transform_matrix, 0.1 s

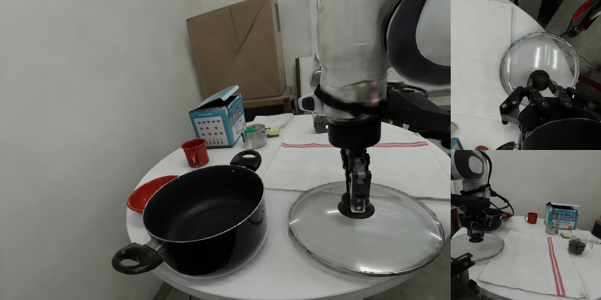R 369 103 65, -2 -1 -100, -58 81 1, 46. Camera 188 457 362, 79 -48 -39, -58 -78 -22
matrix: -0.813 -0.582 -0.025 0.369 -0.582 0.813 -0.005 0.103 0.023 0.010 -1.000 0.065; gripper: 0.046

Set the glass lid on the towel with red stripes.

matrix: -0.823 -0.569 -0.001 0.381 -0.569 0.823 -0.002 0.109 0.002 -0.001 -1.000 0.053; gripper: 0.005
